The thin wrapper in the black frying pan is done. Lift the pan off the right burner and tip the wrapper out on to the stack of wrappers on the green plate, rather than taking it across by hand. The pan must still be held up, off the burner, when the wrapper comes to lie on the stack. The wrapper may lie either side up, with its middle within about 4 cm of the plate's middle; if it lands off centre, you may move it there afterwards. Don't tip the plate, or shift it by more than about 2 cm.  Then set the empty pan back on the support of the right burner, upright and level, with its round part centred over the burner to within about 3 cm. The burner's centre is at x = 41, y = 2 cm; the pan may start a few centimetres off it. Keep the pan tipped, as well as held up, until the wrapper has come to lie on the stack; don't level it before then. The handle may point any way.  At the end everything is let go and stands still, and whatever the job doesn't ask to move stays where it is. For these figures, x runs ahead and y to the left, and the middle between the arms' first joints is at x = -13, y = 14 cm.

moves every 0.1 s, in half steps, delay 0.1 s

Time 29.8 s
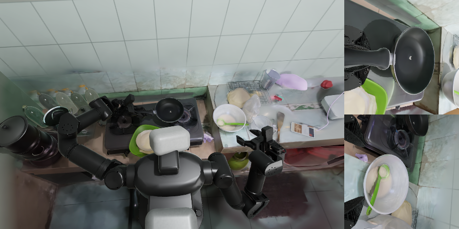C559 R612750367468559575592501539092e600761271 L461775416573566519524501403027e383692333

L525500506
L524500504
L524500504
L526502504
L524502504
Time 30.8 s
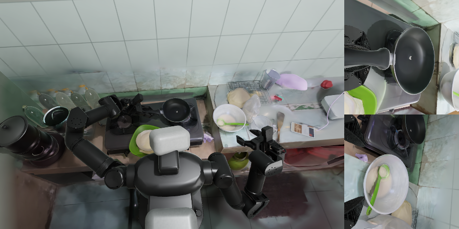C559 R612750367468559575592501539092e600761271 L473778419572567518523500403027e390692341

L525500506
L524500504
L525500506
L525500506
L516498503
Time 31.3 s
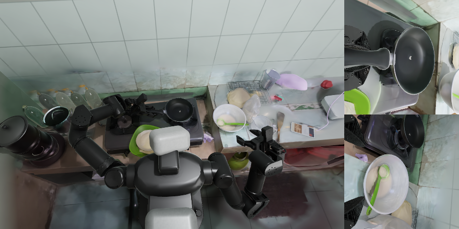C559 R612750367468559575592501539092e600761271 L480780420572567518523500403027e393693345

L514498503
L514498505
L518496504
L516496505
L514496505
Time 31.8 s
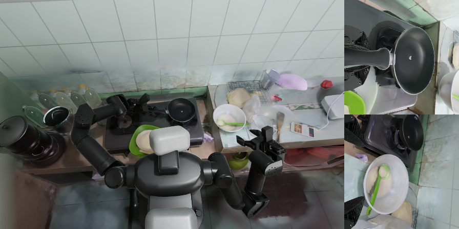C559 R612750367468559575592501539092e600761271 L483781421572567518523500403027e395693347

L512498503
L510500503
L508500503
L508498503
L510496503
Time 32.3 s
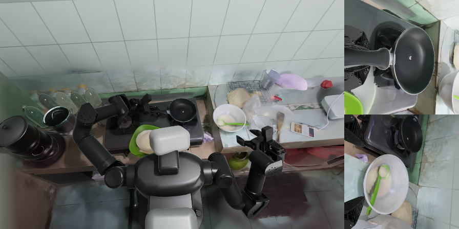C559 R612750367468559575592501539092e600761271 L485782421572567517524500403027e397694348

L510496503
L508494501
L504496502
L502500502
L502502500
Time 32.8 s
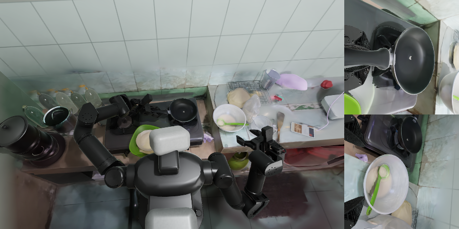C559 R612750367468559575592501539092e600761271 L486783422572567518524500403027e398694349

L502504500
L502504500
L500506500
L500508498
L498508498
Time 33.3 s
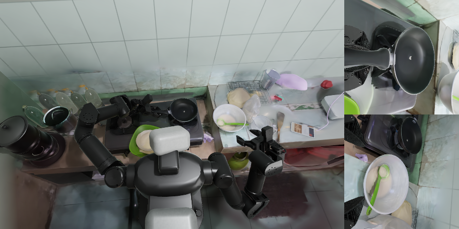C559 R612750367468559575592501539092e600761271 L487784422573566518524500403027e398695349

L498504498
L496504498
L496504496
L496504496
L496504496
L496502498
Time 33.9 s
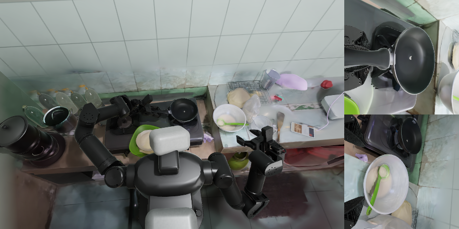C559 R612750367468559575592501539092e600761271 L487784422573566518523501403027e398696350

L498502498
hold
hold
L500502498498500500530
L500502498498500500530
L500502500498500500526
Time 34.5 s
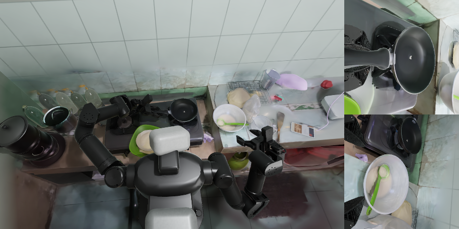C559 R612750367468559575592501539092e600761271 L487784422573566517523500403045e398696350

L500502500498500500511
hold
hold
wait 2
L498482498
L496464498
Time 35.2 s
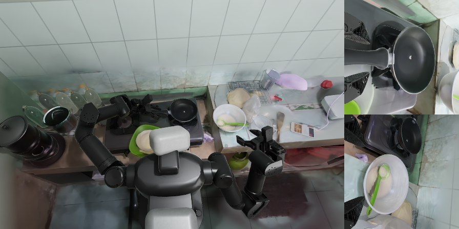C559 R612750367468559575592501539092e600761271 L487784422573566516523499403055e398694349

L486436499
L476422498
L464416497
L457418494
L461436493
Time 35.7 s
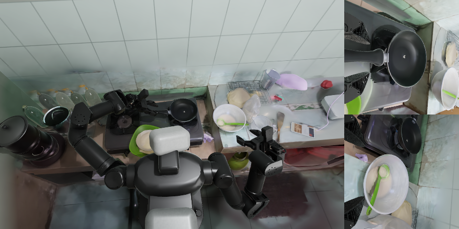C559 R612750367468559575592501539092e600761271 L481768420573566516522499403055e394688344

L469452495
L484476495
L494490501
hold
hold
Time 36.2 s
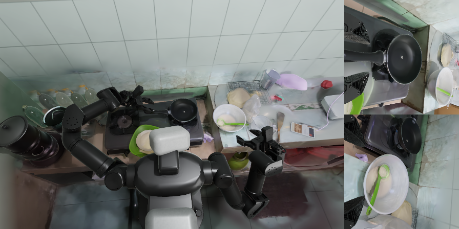C559 R612750367468559575592501539092e600761271 L476760419573566517523499403055e390685339

hold
hold
hold
hold
hold
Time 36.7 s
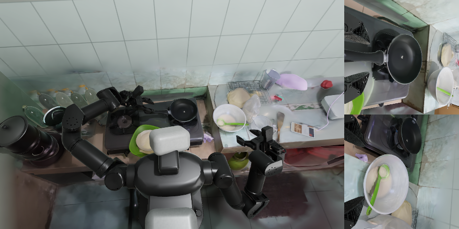C559 R612750367468559575592501539092e600761271 L476760419573566517523499403055e390684339

hold
hold
hold
hold
hold
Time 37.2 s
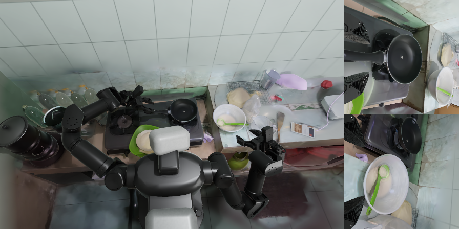C559 R612750367468559575592501539092e600761271 L476760419573566517523499403055e390684339

done
